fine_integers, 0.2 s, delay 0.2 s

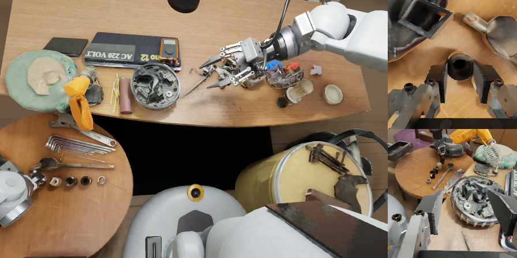R 421 46 187, -25 87 -44, 94 32 10, 54. L 192 525 -120, 14 14 -98, 70 -71 0, 30. Camera 149 201 705, 25 -21 -95, -5 -98 20
42082,4585,18738,-11910,-17772,-8656,5380,19244,52522,-12039,-28233,-11550,-2845,3002

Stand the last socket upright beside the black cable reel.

42094,4575,18710,-11899,-17780,-8651,5454,19329,52576,-12993,-28221,-11575,-2841,1758
